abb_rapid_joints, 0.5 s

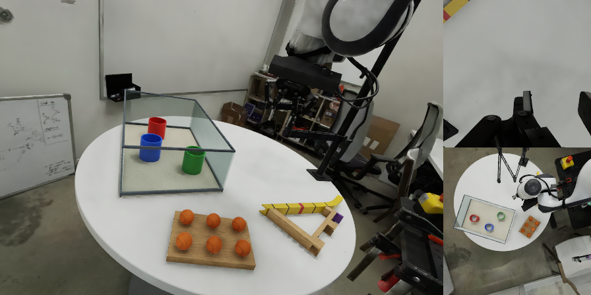R joints 46 17 -53 -139 0 156 69, 516 -109 246, 9 -23 -97, 96 29 2, 44. Camera 342 450 397, 45 -78 -44, -77 -58 25
MoveAbsJ [45.8,16.9,-53.1,-138.9,-0.3,156.0,69.1], vmax, fine, tool0;
g_MoveTo 43.6;

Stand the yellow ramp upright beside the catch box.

MoveAbsJ [53.8,29.5,-53.5,-137.9,13.3,145.7,109.8], vmax, fine, tool0;
g_MoveTo 42.5;
